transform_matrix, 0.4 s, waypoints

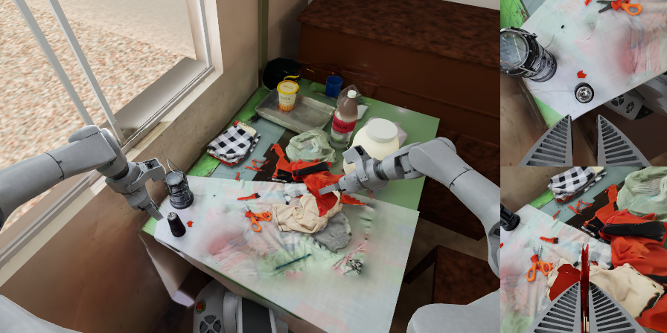R 583 -258 144, 31 50 -81, 45 -83 -33, 7. L 523 298 175, 6 -13 -99, -87 -50 1, 34. Camera -5 10 1025, 63 -2 -78, -6 -100 -2
right matrix: 0.836 0.451 0.311 0.583 0.262 -0.827 0.497 -0.258 0.482 -0.334 -0.810 0.144; gripper: 0.007
left matrix: 0.495 -0.867 0.062 0.523 -0.856 -0.499 -0.134 0.298 0.147 0.013 -0.989 0.175; gripper: 0.034

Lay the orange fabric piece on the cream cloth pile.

right matrix: 0.861 0.429 0.273 0.594 0.224 -0.803 0.553 -0.282 0.456 -0.415 -0.787 0.105; gripper: 0.000
left matrix: 0.494 -0.867 0.062 0.523 -0.857 -0.498 -0.134 0.297 0.147 0.013 -0.989 0.175; gripper: 0.036
